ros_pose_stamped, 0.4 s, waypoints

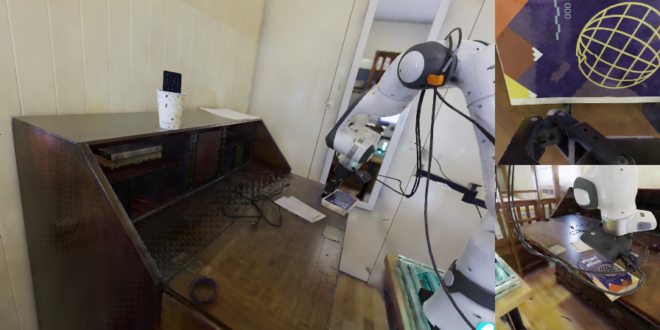R 342 -516 -1, 28 -7 -96, 30 96 2, 75. Camera 366 587 421, 31 -90 -32, -91 -38 17
pose: {position: {x: 0.3416, y: -0.5158, z: -0.0014}, orientation: {x: 0.149, y: 0.978, z: -0.014, w: 0.145}}
gripper: {position: 0.0746}

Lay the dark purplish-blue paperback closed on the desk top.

pose: {position: {x: 0.3168, y: -0.4979, z: 0.0026}, orientation: {x: 0.161, y: 0.975, z: -0.023, w: 0.149}}
gripper: {position: 0.0749}
